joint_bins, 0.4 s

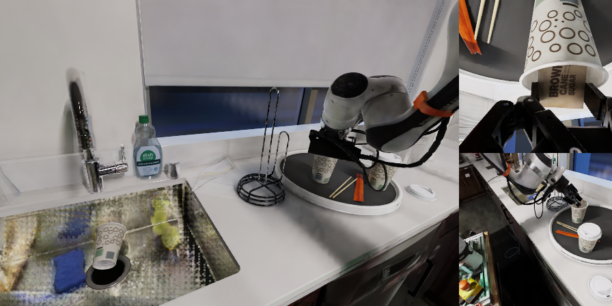R joints 31 19 -34 -121 -69 157 107, 672 -67 146, 51 -51 -69, 70 71 -1, 50. Camera 112 534 421, 85 -34 -40, -34 -94 7

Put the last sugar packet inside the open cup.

128 128 128 128 128 128 128 111
